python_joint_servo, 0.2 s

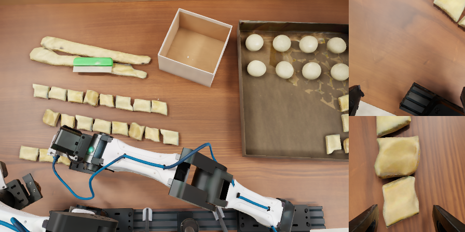R joints 71 141 116 -38 -3 -7, 188 304 40, 9 44 -89, 98 -22 -1, 53. L joints 77 66 49 -66 8 46, 67 433 128, 17 8 -98, 50 -87 1, 94. Camera 38 27 919, 29 0 -96, -2 -100 -1
right.servo_j([1.238, 2.463, 2.027, -0.660, -0.055, -0.119])
right.gripper.move(0.053)
left.servo_j([1.340, 1.150, 0.857, -1.147, 0.138, 0.809])
left.gripper.move(0.094)

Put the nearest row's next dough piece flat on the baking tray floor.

right.servo_j([1.256, 2.501, 2.104, -0.675, -0.041, -0.110])
right.gripper.move(0.054)
